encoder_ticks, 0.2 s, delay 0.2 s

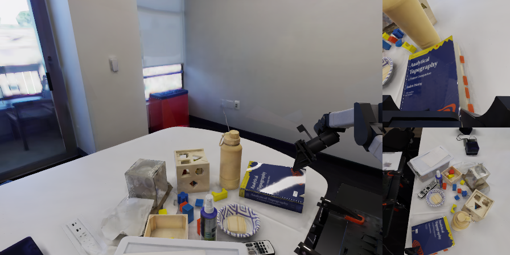R joints -59 164 138 -59 -50 -57, 358 -389 102, 69 34 -64, 15 -93 -33, 54. Camera 174 512 619, 60 -71 -37, -77 -63 -2
1378,3912,3620,1381,1483,1404,54

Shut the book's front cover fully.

1524,3621,3212,1731,1583,1674,59
